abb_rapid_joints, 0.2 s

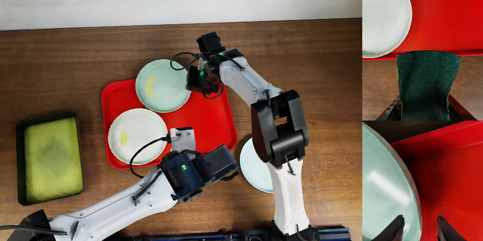R joints 19 135 105 -43 -16 30, 480 -36 38, 18 36 -92, -10 -92 -38, 30. L joints -63 87 70 -62 -24 -65, 198 13 168, 43 5 -90, 9 -100 -1, 36. Camera 27 26 909, 36 -2 -93, -5 -100 0
T_ROB_R: MoveAbsJ [18.8,135.2,104.9,-42.7,-16.2,30.5], vmax, fine, tool0;
T_ROB_R: g_MoveTo 29.5;
T_ROB_L: MoveAbsJ [-62.7,87.3,69.7,-62.2,-23.8,-64.7], vmax, fine, tool0;
T_ROB_L: g_MoveTo 36.5;

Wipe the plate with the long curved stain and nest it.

T_ROB_R: MoveAbsJ [19.1,135.4,103.6,-41.1,-16.1,30.8], vmax, fine, tool0;
T_ROB_R: g_MoveTo 29.3;
T_ROB_L: g_MoveTo 31.9;
